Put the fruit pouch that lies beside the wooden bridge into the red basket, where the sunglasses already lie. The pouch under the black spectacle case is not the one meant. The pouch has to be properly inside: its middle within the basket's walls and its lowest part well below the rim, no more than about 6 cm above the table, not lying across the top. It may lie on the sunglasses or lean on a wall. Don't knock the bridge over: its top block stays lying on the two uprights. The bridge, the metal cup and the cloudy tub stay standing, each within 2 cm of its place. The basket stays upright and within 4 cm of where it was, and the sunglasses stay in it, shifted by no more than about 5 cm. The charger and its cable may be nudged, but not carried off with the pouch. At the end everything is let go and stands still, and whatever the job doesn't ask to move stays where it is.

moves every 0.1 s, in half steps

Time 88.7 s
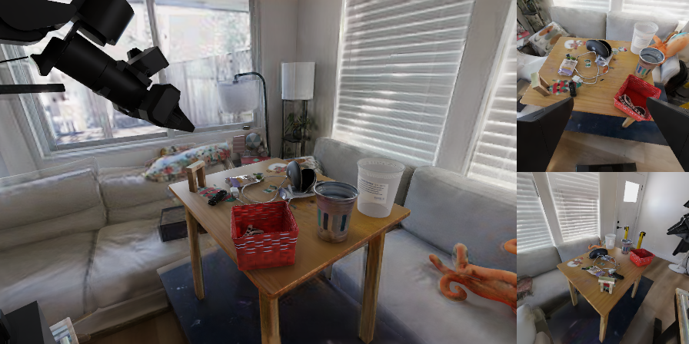C521 R463523371556564552568500427086

R504508522
R508518543
R511532579498498500500
R512540599496498503500
R515544615
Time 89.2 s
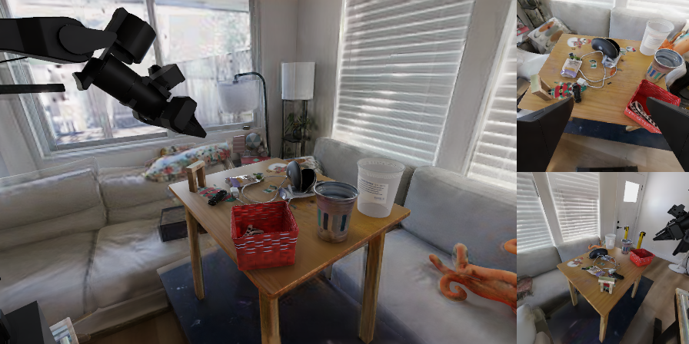C521 R465531388555566551569498428086

R518546619498500502500
R520546620498500502500
R518546621
R518546621498498502500
R518550621496498503500
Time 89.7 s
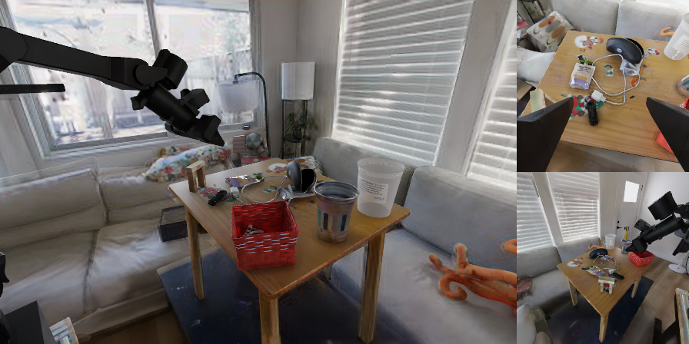C521 R469545418553568550570497429086

R518556619
R517560615
R516560607498498502500
R514556599
R512542573
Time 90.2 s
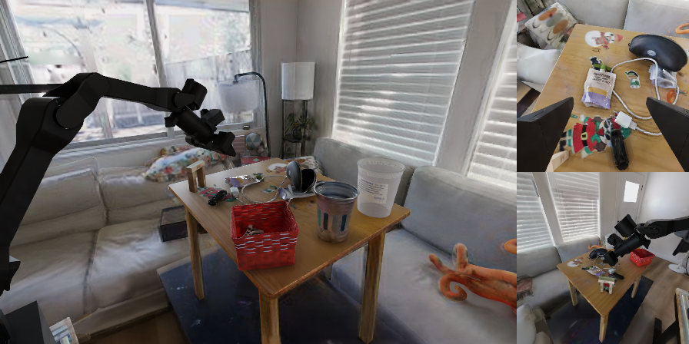C521 R473561444552571549571496430086

R510530551
R503512526
R502500510
hold
R500496500
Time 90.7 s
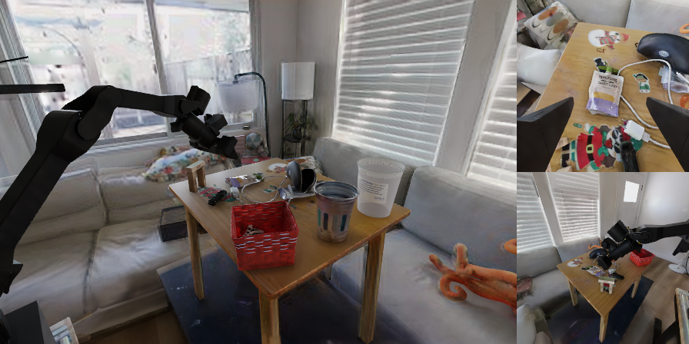C521 R474564449552570549571496430086

hold
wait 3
R513504514504502497500
R527508525509502492500
R544518541516504487500
R552528549521504482500
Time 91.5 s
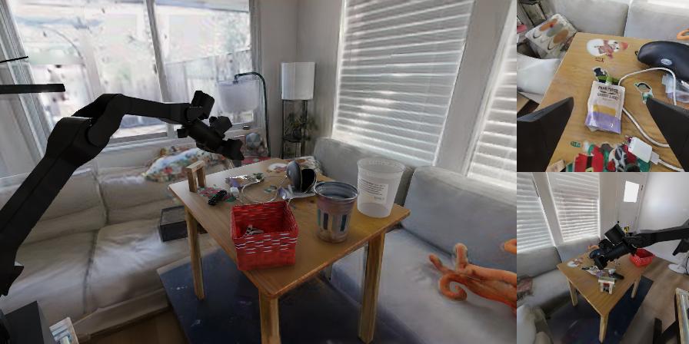C521 R480567455557563553569498428086

R545538543516502487500
R535548532511502492500
R518556519502502500500
R508570509495500505500
R500560502493500505500
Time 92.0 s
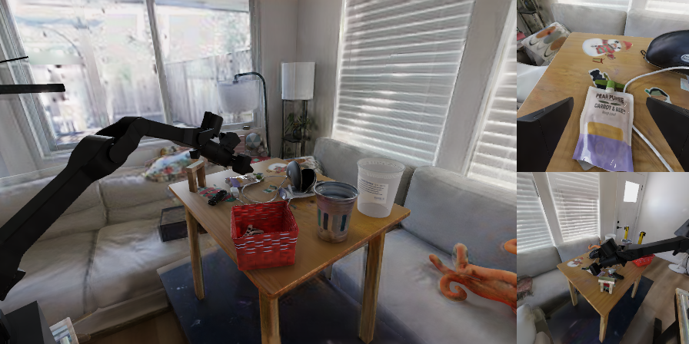C521 R486581460559559554569498427086

R500550502495500505500
R503540504
R507530505
R505526505
R505522507
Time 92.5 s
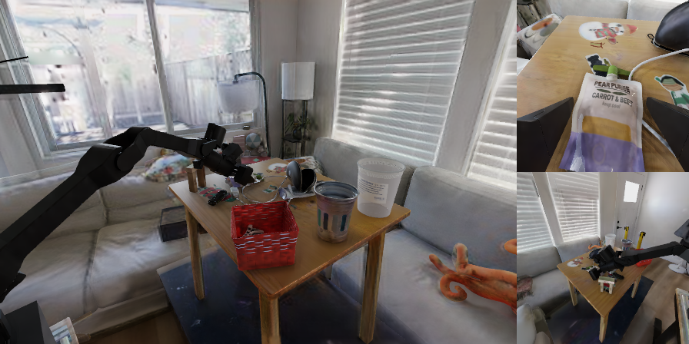C521 R486590461558561553568498427086

R505512505
R500506502
hold
hold
hold
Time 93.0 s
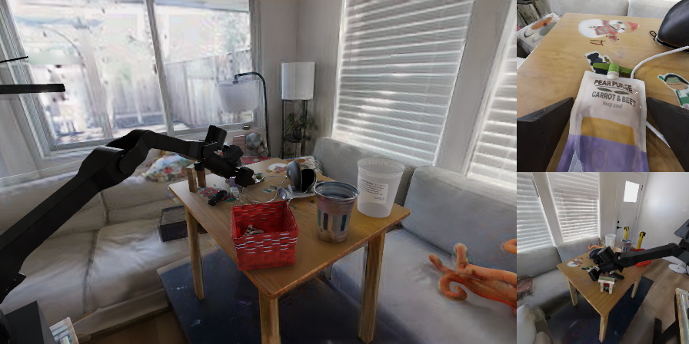C521 R487591461558561553568498427086

hold
R500500500500500500494
R502502500500500500494
R502500500500500500488
R502500500500500500488
R500498502500500500494
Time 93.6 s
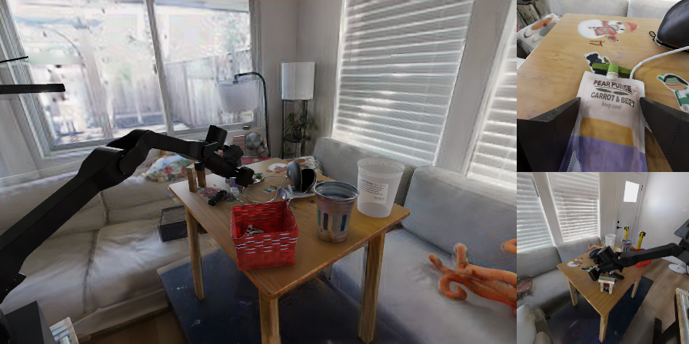C521 R487591461558561553568499427068

R500502500500500500488
R500500500500500500494
R500502500500500500488
R500500500500500500488
R500502500500500500488
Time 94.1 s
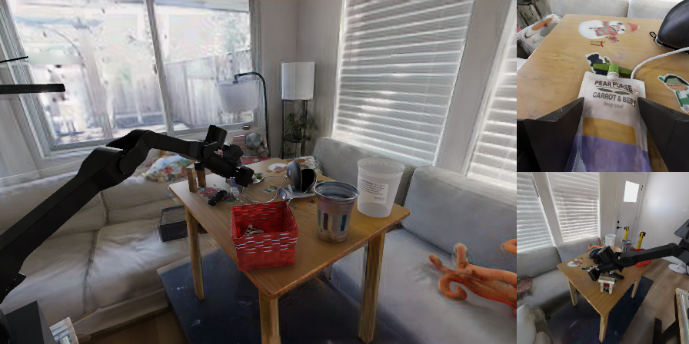C521 R487591461558561554568499427059

R500502500500500500488
R500502500500500500488
R500500500500500500494
R498480498500500500494
R495464497502500498494
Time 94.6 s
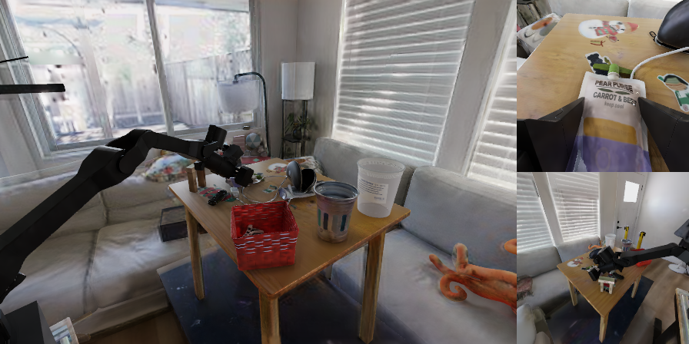C521 R487591461558561553568499427058

R495442493504500497504
R495426493505500495500
R493434495
R493452497
R498474498
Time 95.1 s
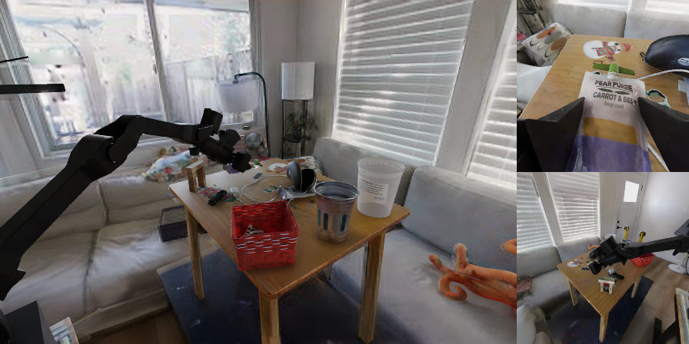C521 R485576460559559555568499427058

R500488500
R500494500
hold
hold
R500496502
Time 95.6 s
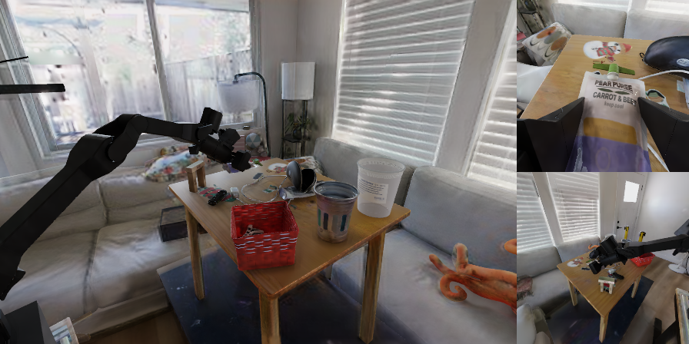C521 R485576460559559554568499427058

R500496502
hold
hold
hold
R496478491
R496454480
